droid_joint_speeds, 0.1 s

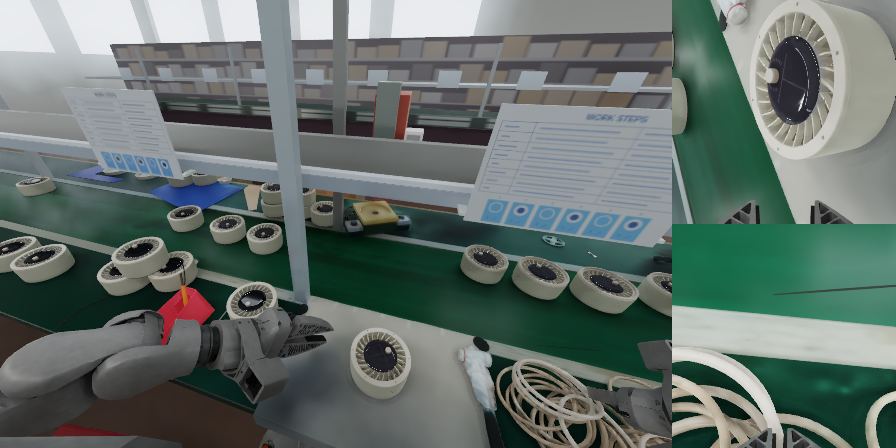R joints -143 -34 58 -142 79 -55 -22, 116 -505 88, 51 -17 -84, -22 -97 6, 4. L joints 116 70 -11 -141 40 -12 -25, 210 50 147, 46 -68 -57, -32 47 -82, 25. Base. Camera -116 26 643, 84 0 -54, 0 -100 0

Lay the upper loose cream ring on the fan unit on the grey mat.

[0.00, 0.00, 0.04, -0.01, 0.02, 0.00, 0.00, 1.00, 0.00, 0.00, 0.00, 0.00, 0.00, 0.00, 0.00, 0.79, 0.000, 0.000, 0.00]
